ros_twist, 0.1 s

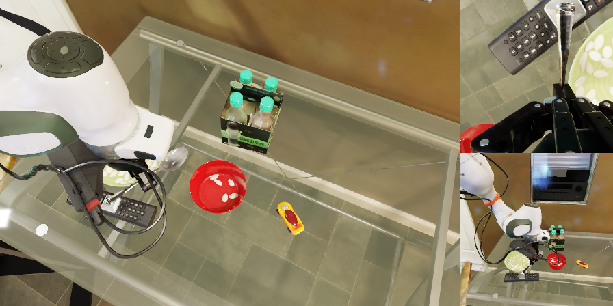R 475 57 60, -2 -1 -100, -53 85 0, 5. Camera 639 -186 633, 3 45 -89, 100 -7 0

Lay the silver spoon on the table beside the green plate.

twist: {linear: {x: -0.022, y: -0.073, z: 0.001}, angular: {x: 0.00, y: 0.01, z: -0.14}}
gripper: {position: 0.000}
